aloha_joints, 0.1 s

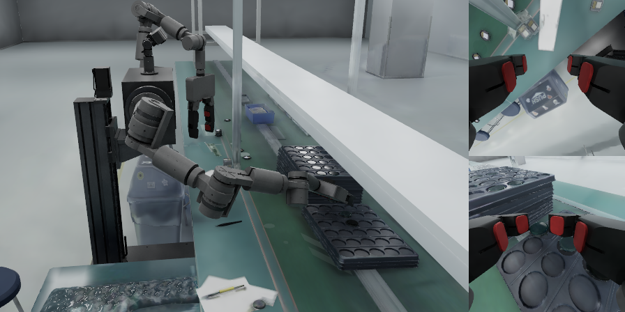R joints 156 -56 4 51 -39 28 -69, 738 -191 97, 59 63 -51, 70 -71 -7, 11. L joints 98 -75 57 117 19 66 2, 223 402 216, -1 0 -100, -70 -71 1, 106. Camera 94 -1768 879, 13 93 -34, 99 -13 0
[1.708, -1.305, 0.996, 2.042, 0.325, 1.150, 0.033, 1.00, 2.716, -0.982, 0.077, 0.898, -0.685, 0.485, -1.207, 0.11]

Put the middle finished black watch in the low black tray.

[1.708, -1.305, 0.996, 2.042, 0.325, 1.150, 0.033, 1.00, 2.691, -1.010, 0.138, 0.860, -0.739, 0.509, -1.200, 0.02]
